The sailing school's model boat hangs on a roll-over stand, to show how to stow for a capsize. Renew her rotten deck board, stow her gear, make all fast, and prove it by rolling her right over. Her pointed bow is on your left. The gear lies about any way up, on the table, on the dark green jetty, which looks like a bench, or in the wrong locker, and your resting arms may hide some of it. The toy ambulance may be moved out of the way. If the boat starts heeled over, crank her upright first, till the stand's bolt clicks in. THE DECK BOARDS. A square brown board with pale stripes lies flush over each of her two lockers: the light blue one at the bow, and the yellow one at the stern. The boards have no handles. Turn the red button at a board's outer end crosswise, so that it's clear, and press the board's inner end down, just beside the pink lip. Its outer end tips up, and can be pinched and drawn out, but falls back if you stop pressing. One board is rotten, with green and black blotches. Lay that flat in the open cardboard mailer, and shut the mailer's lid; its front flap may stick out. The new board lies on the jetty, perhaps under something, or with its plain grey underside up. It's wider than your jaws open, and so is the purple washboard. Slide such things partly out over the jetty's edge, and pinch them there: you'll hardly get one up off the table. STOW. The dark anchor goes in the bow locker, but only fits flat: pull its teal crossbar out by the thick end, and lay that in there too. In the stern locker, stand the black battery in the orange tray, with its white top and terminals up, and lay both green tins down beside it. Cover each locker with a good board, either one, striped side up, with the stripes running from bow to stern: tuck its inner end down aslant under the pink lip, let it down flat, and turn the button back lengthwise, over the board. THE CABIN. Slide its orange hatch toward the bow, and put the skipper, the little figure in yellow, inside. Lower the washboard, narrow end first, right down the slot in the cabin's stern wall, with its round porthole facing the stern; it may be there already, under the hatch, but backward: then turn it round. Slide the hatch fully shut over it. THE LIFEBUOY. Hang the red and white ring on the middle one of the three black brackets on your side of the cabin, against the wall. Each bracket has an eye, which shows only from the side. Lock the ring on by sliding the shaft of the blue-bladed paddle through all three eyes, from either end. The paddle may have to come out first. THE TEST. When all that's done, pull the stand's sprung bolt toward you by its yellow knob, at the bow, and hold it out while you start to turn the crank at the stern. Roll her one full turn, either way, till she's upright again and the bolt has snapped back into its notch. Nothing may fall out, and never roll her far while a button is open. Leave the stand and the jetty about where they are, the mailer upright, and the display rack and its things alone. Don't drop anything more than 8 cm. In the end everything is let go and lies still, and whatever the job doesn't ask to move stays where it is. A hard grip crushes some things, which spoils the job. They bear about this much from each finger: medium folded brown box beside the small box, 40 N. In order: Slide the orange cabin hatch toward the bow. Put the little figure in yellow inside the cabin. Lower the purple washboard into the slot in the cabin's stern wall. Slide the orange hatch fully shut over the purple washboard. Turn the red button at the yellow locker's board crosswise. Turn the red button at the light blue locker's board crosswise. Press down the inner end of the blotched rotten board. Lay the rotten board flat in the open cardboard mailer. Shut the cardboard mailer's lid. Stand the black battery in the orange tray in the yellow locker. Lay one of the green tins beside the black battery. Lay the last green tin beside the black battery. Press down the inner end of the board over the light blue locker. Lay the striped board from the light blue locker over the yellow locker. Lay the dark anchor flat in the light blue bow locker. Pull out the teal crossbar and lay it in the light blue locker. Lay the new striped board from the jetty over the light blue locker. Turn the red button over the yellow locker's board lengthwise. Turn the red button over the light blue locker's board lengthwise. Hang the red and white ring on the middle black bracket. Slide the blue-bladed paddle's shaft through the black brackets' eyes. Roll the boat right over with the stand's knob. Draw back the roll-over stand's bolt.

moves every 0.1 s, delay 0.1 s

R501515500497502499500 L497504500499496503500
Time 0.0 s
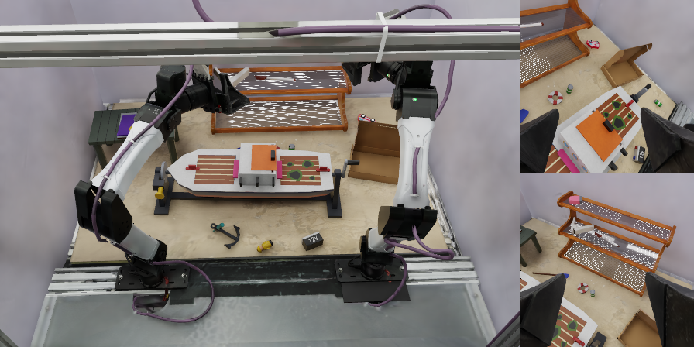C549 R558658491450503586586493550088 L484689490575515565565462434088

R502531500494504499500 L495507500498493506500
R503544500491506498500 L492510500496490509500
R504530499495506498500 L494506498498492508500
R508526498496508497500 L489501497499491508500
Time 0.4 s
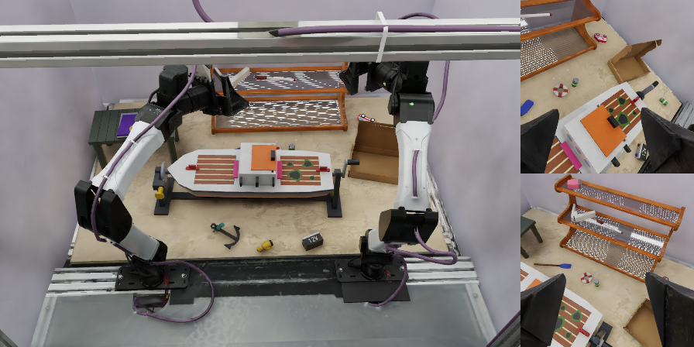C549 R558669491451511587587498549088 L483694490570522568570462440088

R511528498495509496500 L483496497501490509500
R512538498493510496500 L479494496501489510500
R510528499495507496500 L483490495502492507500
R515529499493508496500 L476489492502491508500
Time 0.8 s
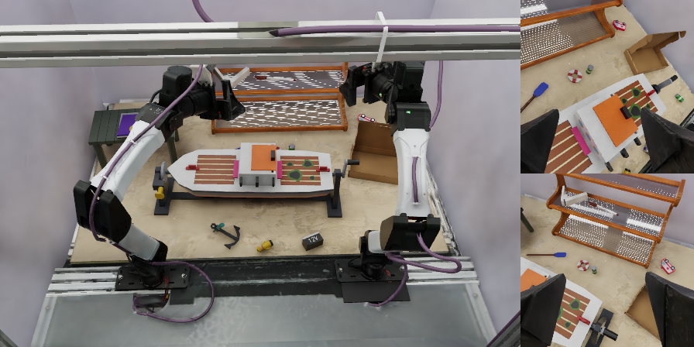C549 R560678490457518588590500544088 L479698490562531572578466447088

R520528498492509496500 L469489490502490509500
R523533497490510495500 L464488489502489510500
R529533495488512495500 L456486489503488510500
R534530494487512495500 L450487489502488510500
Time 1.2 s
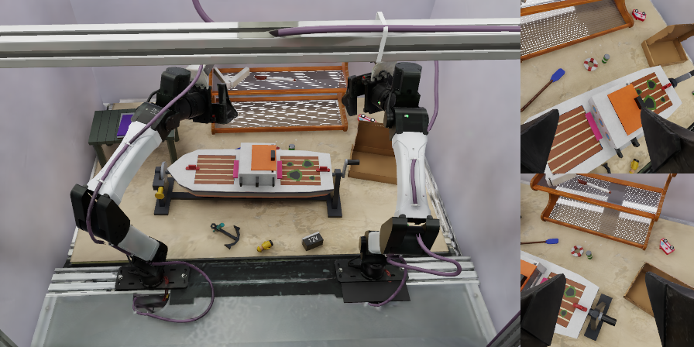C549 R564689490464529589593502537088 L472700488552540575585472456088

R535526493487512495500 L448490490501488510500
R539522492486511495500 L449490489501489510500
R541517492485510495500 L450490487501491510500
R542509492486509495500 L452490486501492510500
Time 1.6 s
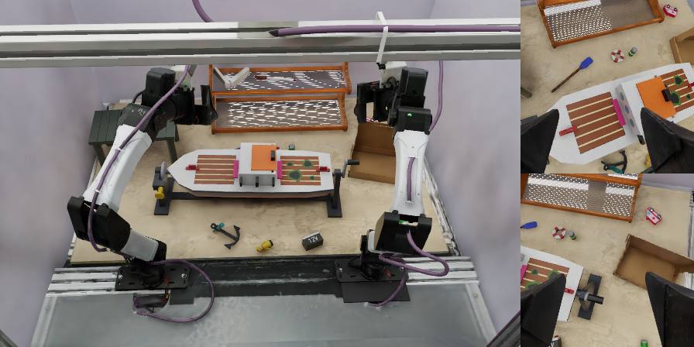C549 R575698488477543587597503524088 L458701487538546580592479467088

R527500492492505496500 L451489486501493509500
R510497493497500497500 L453488485501494509500
R499495494500497498500 L456488485501496508500
R498492496502497498500 L458488484501497508500
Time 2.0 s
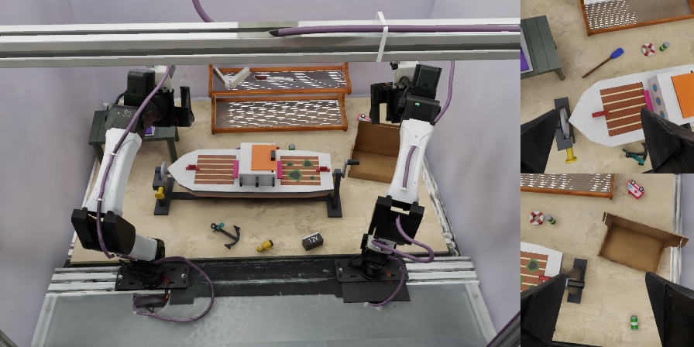C549 R584702487485553583599503516088 L441702485524551582597487480088

R499490497503498498500 L461488484501499508500
R499489498503498499500 L464488485502500507500
R499489499503499499500 L477487487503502506500
R500491499503499499500 L483488489503503505500
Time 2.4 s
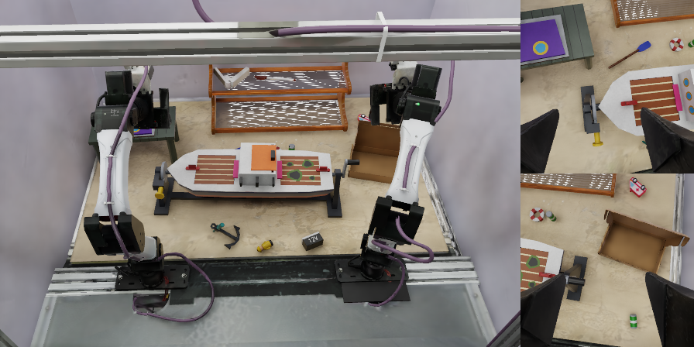C549 R584701486484553583598502517088 L426702482513555582599493489088

R500496500 L488487490503504504500
L487485491503503504500
L487485493504502504500
L491487494503503503500
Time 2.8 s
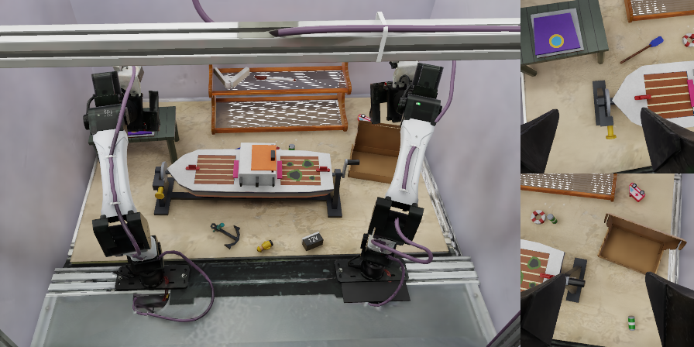C549 R583699486484552584598501518088 L420702480510556582599496490088

L494489496503503502500
L494489496503503502500
L495488498503503502500
L495488498503503502500
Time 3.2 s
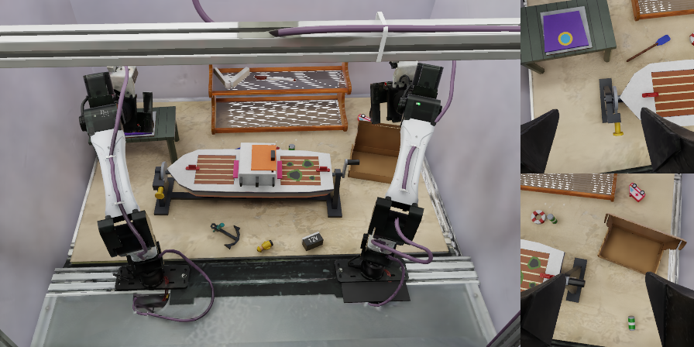C549 R583699486484552584598501518088 L416702478509557582600498491088

L496488499503503502500
L499490499503503502500
L502490500503503501500
L503489500503503501500
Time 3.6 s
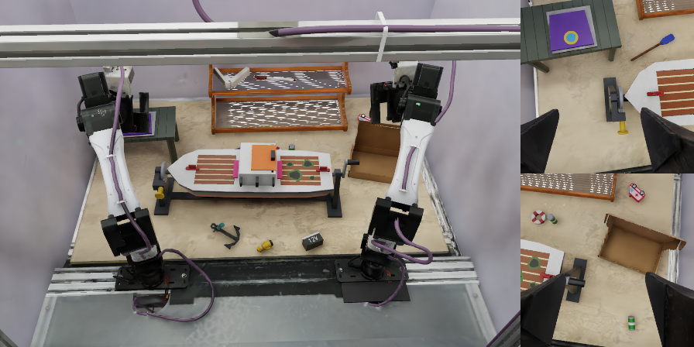C549 R583699486484552584598501518088 L414702478508557582600499492088

L503489500503503501500
L503489500503503501500
L503490500503502501500
L502494500
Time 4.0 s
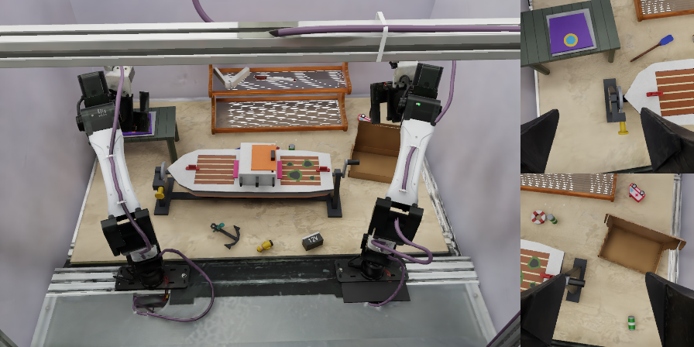C549 R583699486484552584598501518088 L415700478509555583599500490088

hold
hold
hold
L514505501498500499460
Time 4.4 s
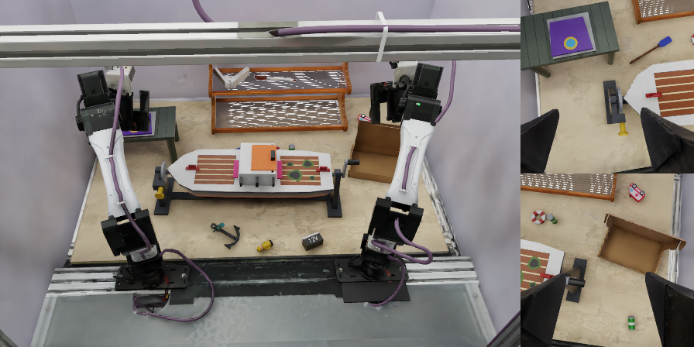C549 R583699486484552584598501518088 L415699478509555583599500489088

L529510502496499499460
L540514503494498499460
L530514501495495499480
L523517501494490500485
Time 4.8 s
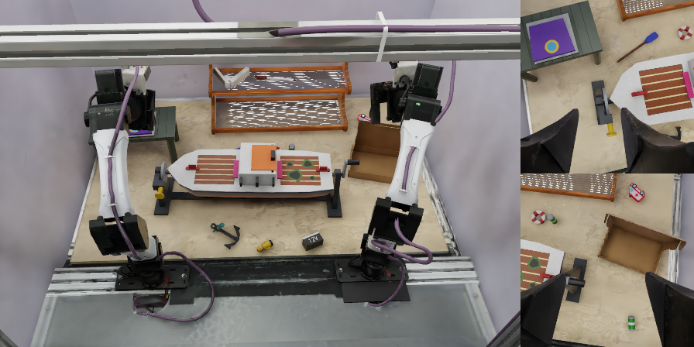C549 R583699486484552584598501518088 L426700479516557581598500481040

L522521502494488500494
L531522503493489500500
L523521504494489500500
L520521507494487500500
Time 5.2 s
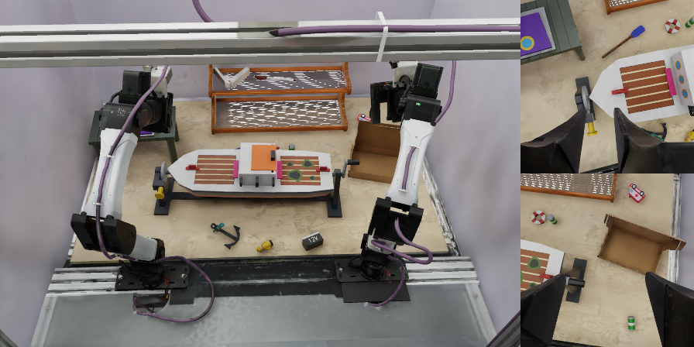C549 R583699486484552584598501518088 L438703478516561578598499481030

L522523507493487501500
L532524506493489501500
L525522505494490501500
L524520505494489501500
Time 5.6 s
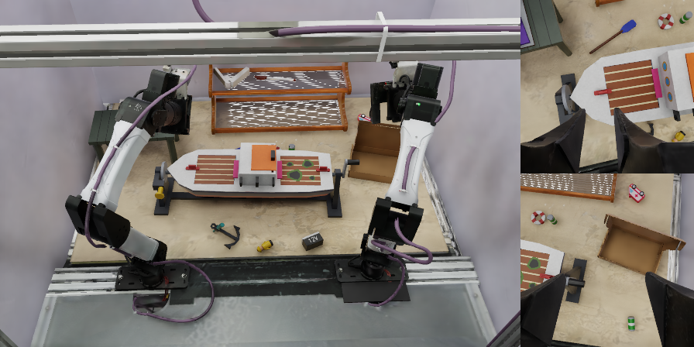C549 R583699486484551584598501518088 L449708479514566574599498483030

L524517505495488501500
L532517504495490501500
L526512504497491501500
L525511504497490501500
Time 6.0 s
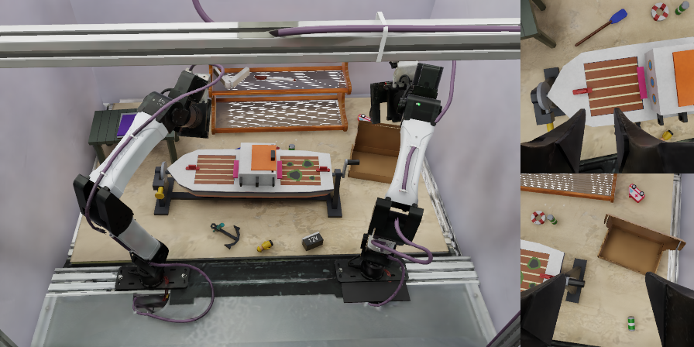C549 R583699486484551584598501518088 L460714480511571569599498486030

L526509504498490501500
L533509504497491501500
L527511504498492502500
L526513503497492502500
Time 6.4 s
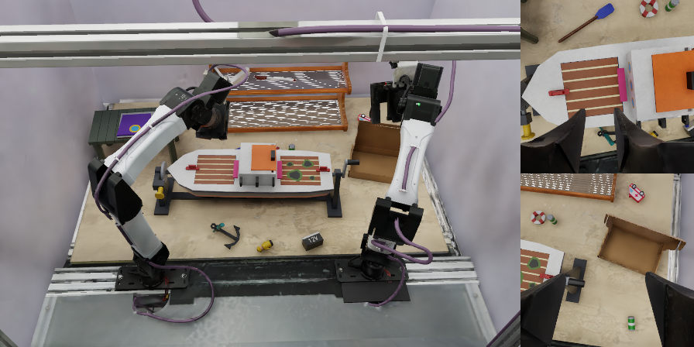C549 R583699486484552584598501518088 L471717481510574566599497488030

L526512503497491502500
L533510503497492502500
L527510503498493502500
L526514502497493503500
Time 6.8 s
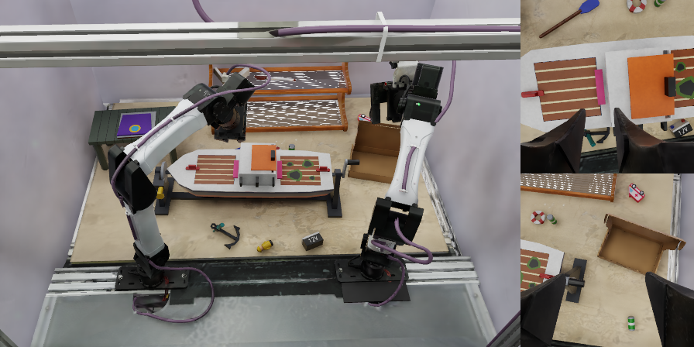C549 R583699486484552584598501518088 L483720482509578562599497490030

L526513501497492503500
L531511502498493503500
L527511502498493503500
L520513500498494505500
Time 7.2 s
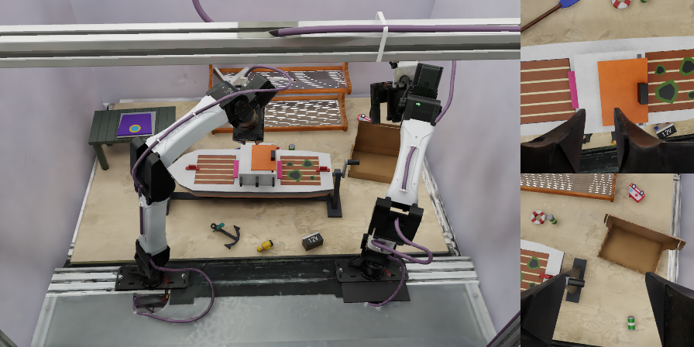C549 R583699486484552584598501518088 L494724483508581559600496492030

L514510500498493504500
L513507500499494504500
L511507499499495504500
L508507499500495505500
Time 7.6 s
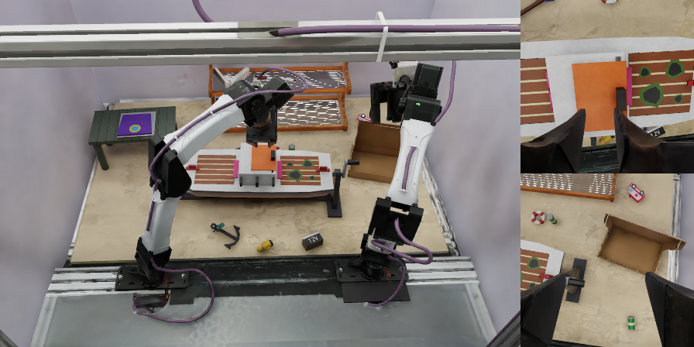C549 R583699486484552584598501518088 L502727484507583556600496494030

L504507498500496505500
L503506498500496505500
L502505498500496504500
L502505499501496504500
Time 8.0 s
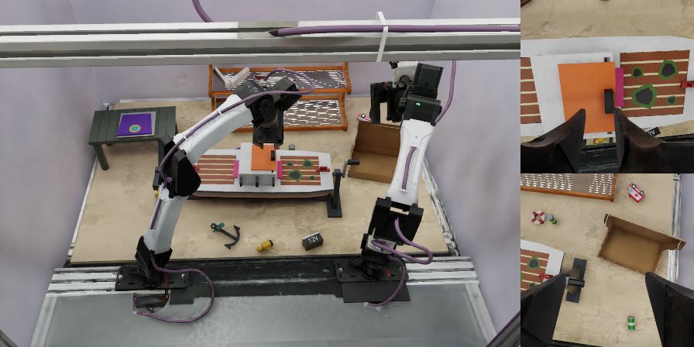C549 R583699486484552584598501518088 L506728484506584554600496495030

L503506499500496504500
L501506498500497504500
L500505498501497504500
L496505497501497505500
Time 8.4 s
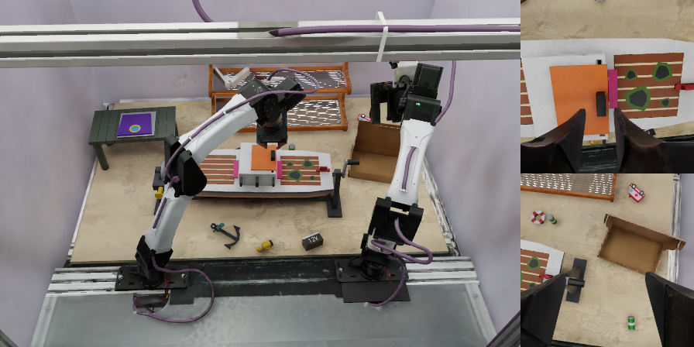C549 R583699486484552584598501518088 L508729484506584554600496496030

L495504497501497504500
L495503497501497504500
L496503498502497504500
L496503499502497504500
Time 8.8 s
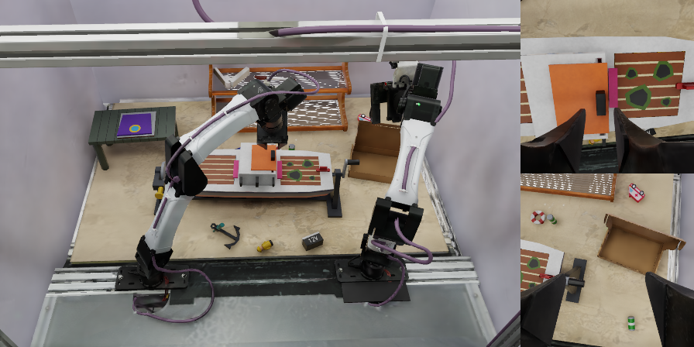C549 R583699486484552584598501518088 L508729484505585553600497496030

L496503500502498504500
L496503501501498503500
L497503502
L498502501
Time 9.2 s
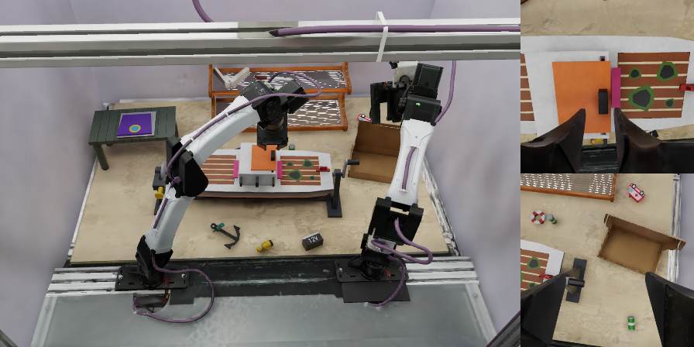C549 R583699486484552584598501518088 L507729483502584555600499498030

hold
hold
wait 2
L500509500
L500517500
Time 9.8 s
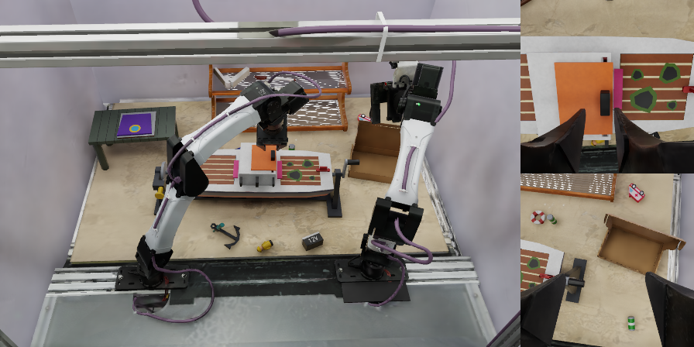C549 R583699486484552584598501518088 L507730483500584555600501499030

L497522501500501499494
L496512502502501495494
L488499503503501493500
L481498502501501496500
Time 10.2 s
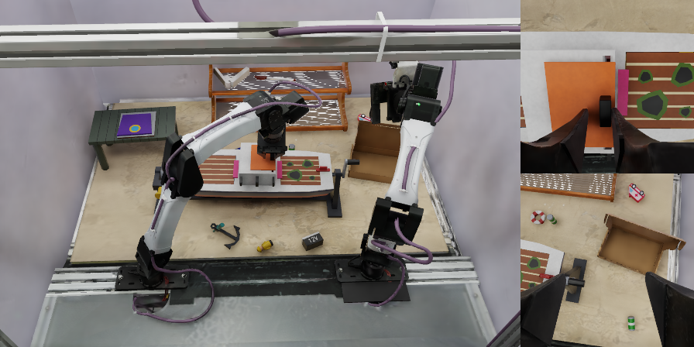C549 R583699486484552584598501518088 L506737483499584554600502499025

L473499501
L468499501
L468499501
L471499501
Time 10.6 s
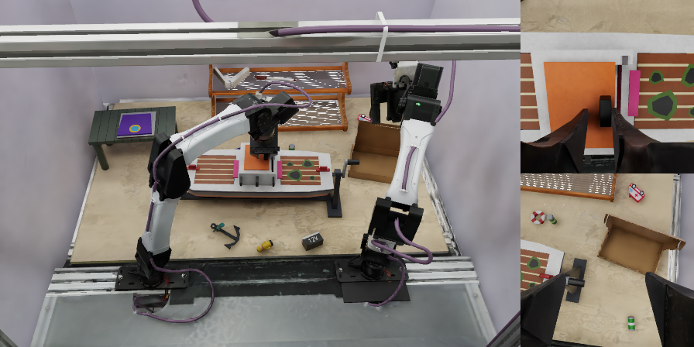C549 R583699486484552584598501518088 L501737483501583555600500499025

L476499501
L483499501
L485499501
L485499501
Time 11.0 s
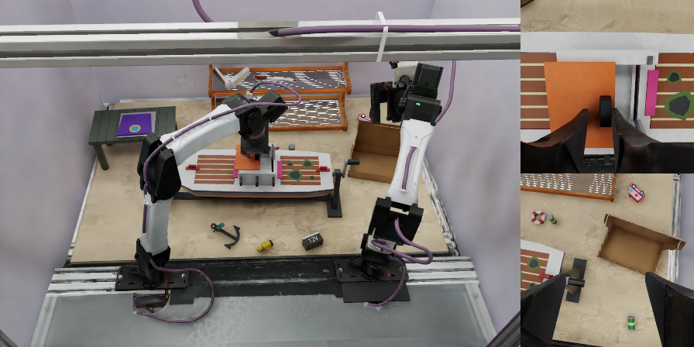C549 R583699486484552584598501518088 L495738483501584555600500499025

L483499501
L481499501
L482499501
L484499501
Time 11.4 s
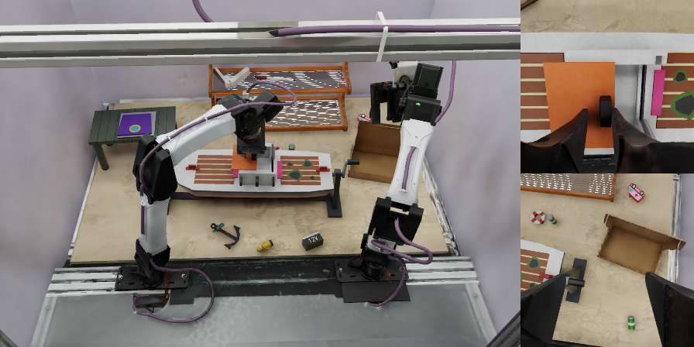C549 R583699486484552584598501518088 L493738483501584555600500499025

L488499501
L490498501
L492498501
L492498501
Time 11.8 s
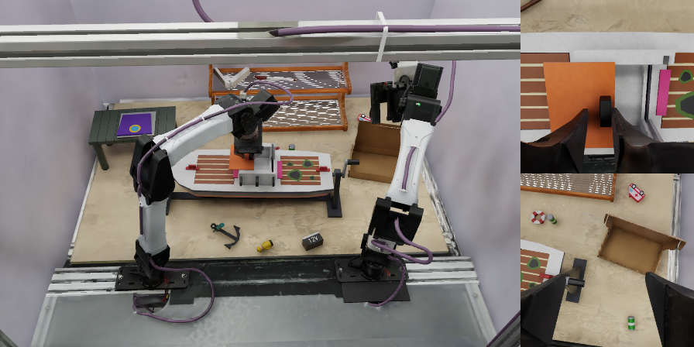C549 R583699486484552584598501518088 L491738483501584554600500499025

L492498501
L492498501
L493499501
L493499501
L493499500
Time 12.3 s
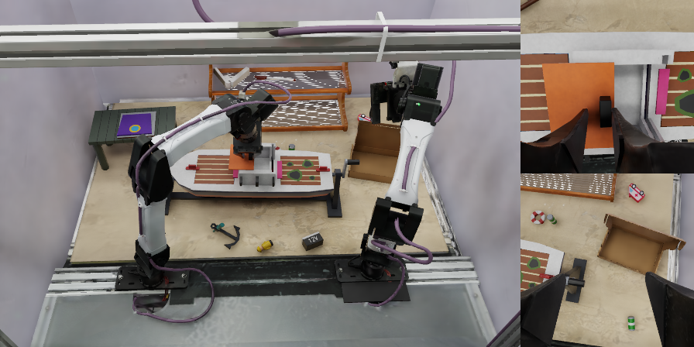C549 R583699486484552584598501518088 L491737483503584554600498497025

L493499500
L493499500
L493499500
L493499500
L499499500501499503505
L504499500501499503505
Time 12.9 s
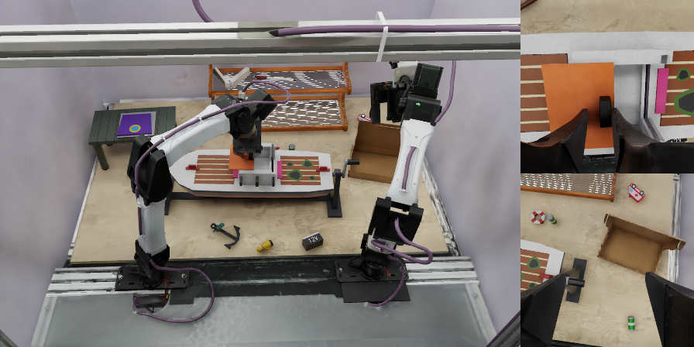C549 R583699486484552584598501518088 L491737483504584554600497497025

L506491500
L509482500
L509470500
L508462499
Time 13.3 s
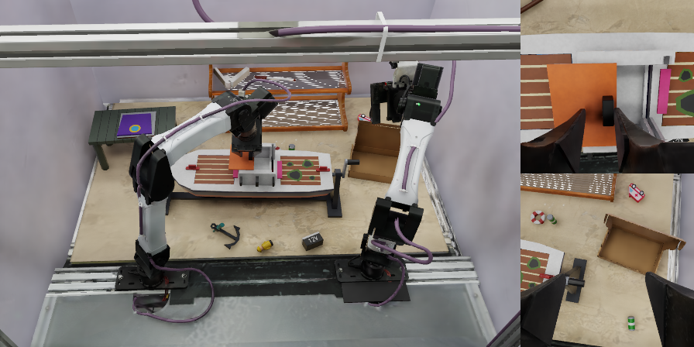C549 R583699486484552584598501518088 L490735484502584554600499498030

L511469483502504499520
L516482468502509498520
L519493456501513498515
L524496447503517495500
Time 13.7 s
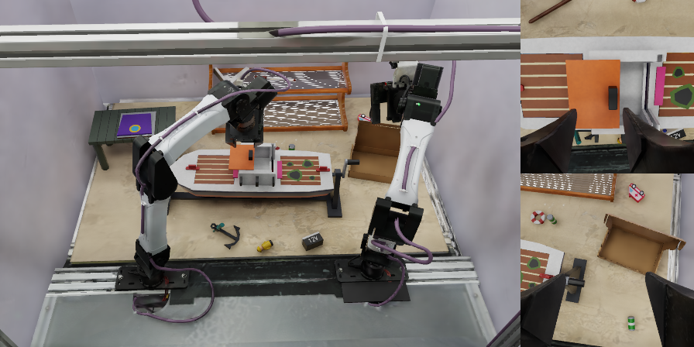C549 R583699486484552584598501518088 L489727481500583555600502496049

L525494447506518492500
L525497453507516491500
L530505460508516489500
L534513466508517488500
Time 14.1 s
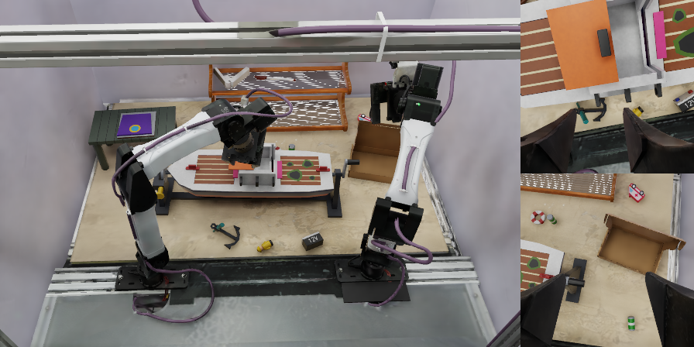C549 R583699486484552584598501518088 L489728465508582556598504480050

L534519468507517489500
L536521471507517488500
L539521473508517486500
L538523474507517486500
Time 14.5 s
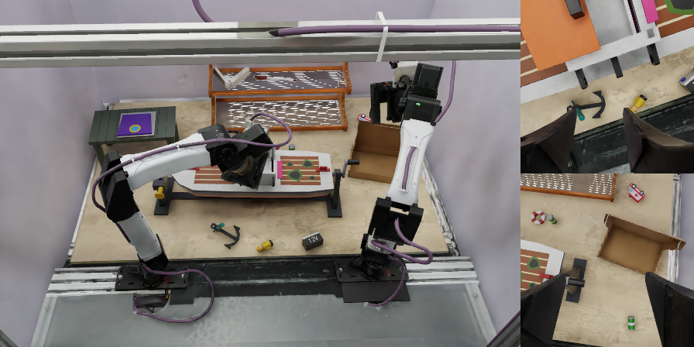C549 R583699486484552584598501518088 L490737455518580557594504465050

L538525476507517485500
L539525477507517485500
L539526478507517484500
L539526478507518484500
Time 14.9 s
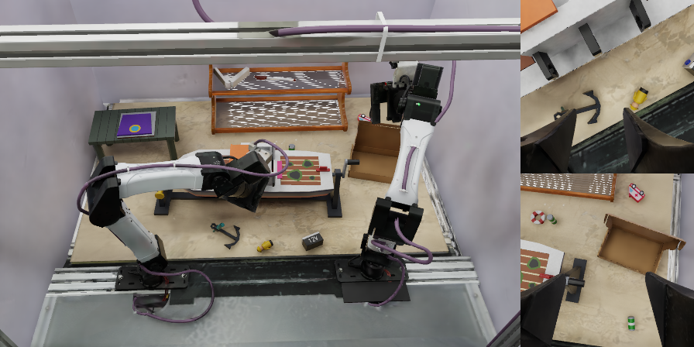C549 R583699486484552584598501518088 L491750448528577557587504452050

L540526478506519484500
L540522479506519484500
L541518479505520484500
L541513479504519483500
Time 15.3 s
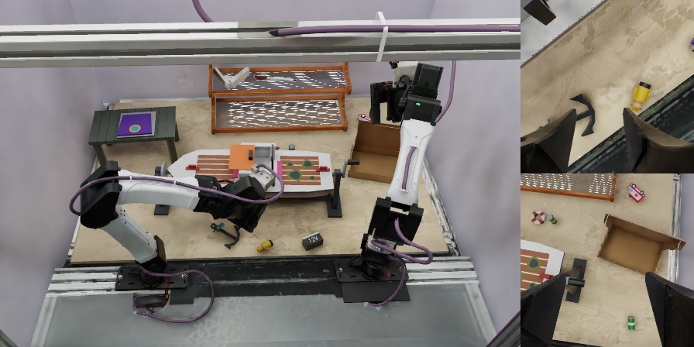C549 R583699486484552584598501518088 L492764444537574556580506440050

L540508479503518483500
L540503479502517484500
L538496481501514485500
L537494481500514485500
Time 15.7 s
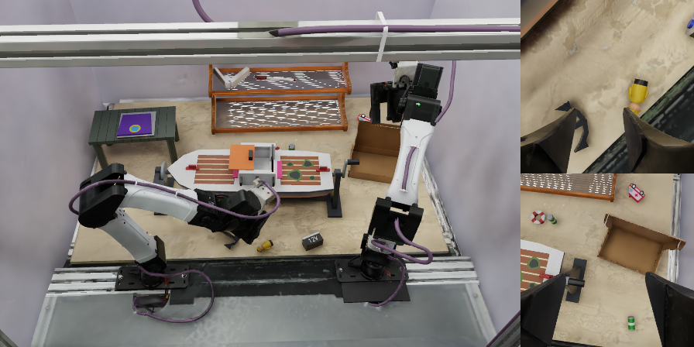C549 R583699486484552584598501518088 L494771441546570555572507431050

L534496480500514487500
L531498479499515488500
L530498478499515489500
L530497479499514489500
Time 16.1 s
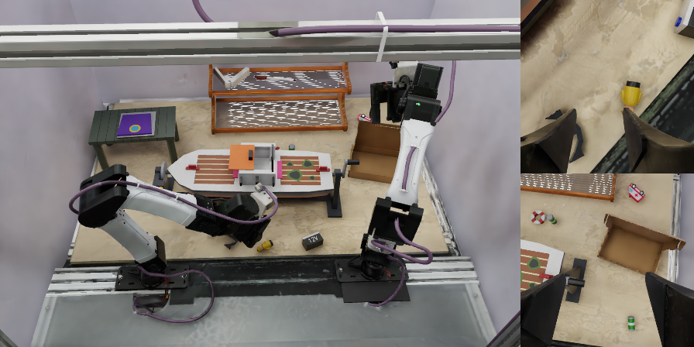C549 R583699486484552584598501518088 L496773440552567553567506426050

L529497478499514489500
L529496479499513489500
L527495480498511490500
L527492482497509490500
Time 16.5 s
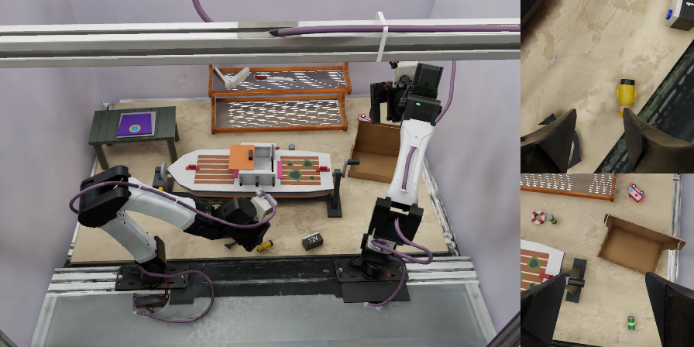C549 R583699486484552584598501518088 L497775439556565551562507422050

L526492482497508490500
L525493482496508491500
L524493483496508491500
L521494485496506492500
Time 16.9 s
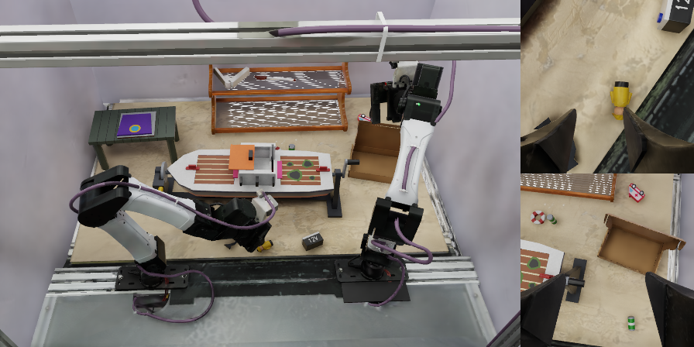C549 R583699486484552584598501518088 L499775437560564549560505420050

L516495491497503494500
L510496495499501496500
L506496499499500497500
L504495501
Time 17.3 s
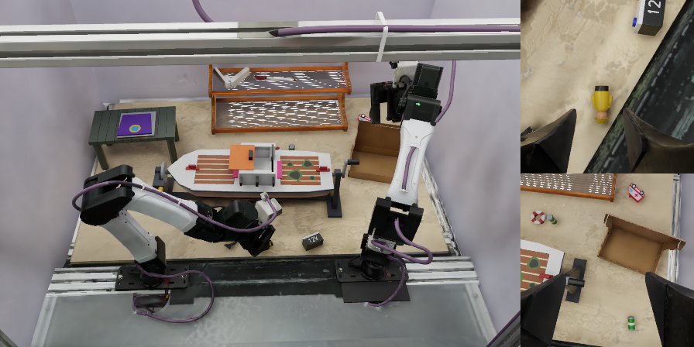C549 R583699486484552584598501518088 L503774434565562544555501417050

L502497502
L500497502
L500498502
L500498503
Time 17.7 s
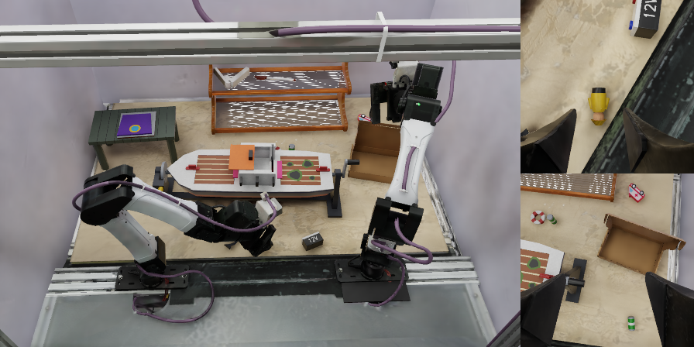C549 R583699486484552584598501518088 L503774434566561543555499417050

L500498503
L500498502
L500498502
L500498501
L500498502
L500498501
L500498501
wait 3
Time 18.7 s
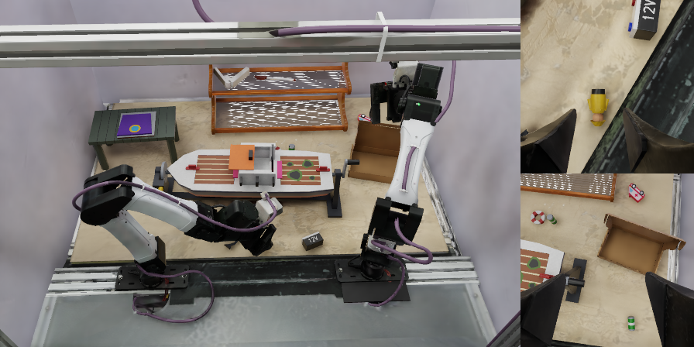C549 R583699486484552584598501518088 L504774434566561543556499417050

hold
L499509502
L500516504
L500517504501499501500
L499523503
L496524500
L495525500
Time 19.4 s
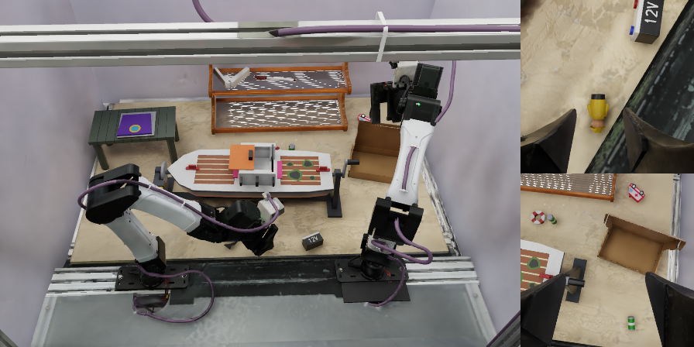C549 R583699486484552584598501518088 L505775435566561544556499417050

L493522500
L493520500
L493519500
L493521500
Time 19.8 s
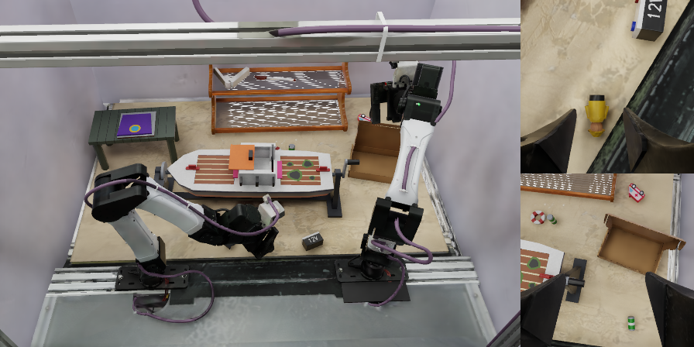C549 R583699486484552584598501518088 L506778435566560544556499417050

L492523500
L492521500
L492517500
L492514500
